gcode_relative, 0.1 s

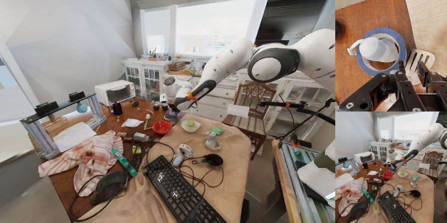R 771 -188 116, 14 -48 -87, -94 22 -28, 25. Camera 375 545 599, 46 -73 -50, -85 -53 0

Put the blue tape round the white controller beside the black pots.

G91 G1 X-5.7 Y6.3 Z9.6 A-0.2 B0.0 C0.1 S59.7
